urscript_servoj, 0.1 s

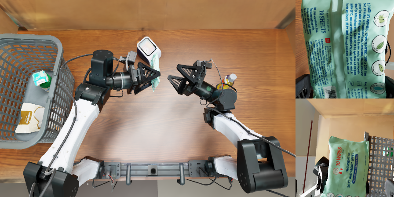R joints 6 84 30 74 -53 107, 328 -71 302, 45 87 21, 8 20 -98, 95. L joints -16 79 65 -18 59 -60, 305 8 312, 17 -95 -27, 2 -27 96, 75. Camera 29 34 896, 33 -1 -95, -2 -100 0
servoj([0.1134, 1.4603, 0.5156, 1.2923, -0.9259, 1.8638]) # right
rq_move(7) # right
servoj([-0.2768, 1.3838, 1.1341, -0.3068, 1.0346, -1.0559]) # left
rq_move(59) # left

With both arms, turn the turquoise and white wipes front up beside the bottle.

servoj([0.1300, 1.5156, 0.5081, 1.3747, -0.9657, 1.9753]) # right
rq_move(4) # right
servoj([-0.2752, 1.3875, 1.1317, -0.3011, 1.0374, -1.0552]) # left
rq_move(66) # left
